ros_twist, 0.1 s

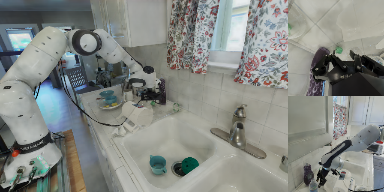R 729 182 52, 30 43 -86, -81 59 2, 63. Camera 171 -684 532, 46 80 -39, 85 -52 -8

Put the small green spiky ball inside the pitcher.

twist: {linear: {x: 0.012, y: 0.014, z: -0.029}, angular: {x: 0.00, y: 0.00, z: 0.00}}
gripper: {position: 0.062}
